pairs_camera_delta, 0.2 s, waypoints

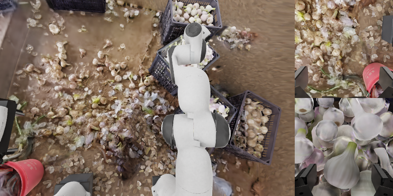R 304 -317 934, 32 -5 95, 61 78 -16, 65. L -352 90 381, -15 27 95, 4 96 -27, 85. Camera 1067, 14 -24 -96

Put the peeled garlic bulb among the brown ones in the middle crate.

R: position x=-13 y=+4 z=-42 rotation rx=+0.0 ry=+0.4 rz=+0.0 grip=+1 | L: position x=+0 y=+0 z=+0
